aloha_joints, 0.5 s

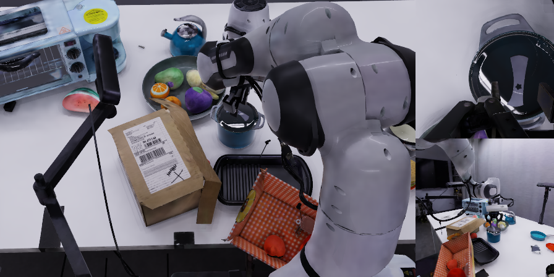R joints 7 16 5 -121 -1 141 -44, 573 119 118, 3 2 -100, -84 54 -1, 44. Camera -249 217 1095, 59 -1 -80, -2 -100 0
[0.117, 0.288, 0.085, -2.117, -0.024, 2.455, -0.773, 0.50]

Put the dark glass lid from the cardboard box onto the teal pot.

[0.111, 0.170, 0.090, -2.088, -0.005, 2.307, -0.784, 1.00]
